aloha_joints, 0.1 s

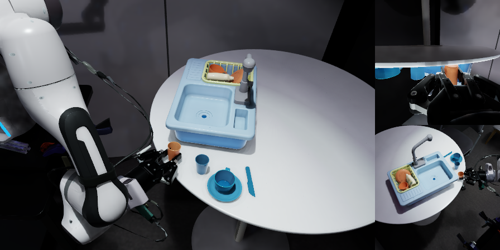R joints -33 53 -12 -110 94 84 -160, 557 -171 28, 68 74 -5, -74 68 2, 35. Camera 589 -720 686, 1 72 -70, 100 -2 0
[-0.579, 0.933, -0.201, -1.913, 1.648, 1.469, -2.798, 0.40]

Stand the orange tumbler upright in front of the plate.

[-0.592, 0.961, -0.189, -1.885, 1.653, 1.463, -2.810, 0.00]
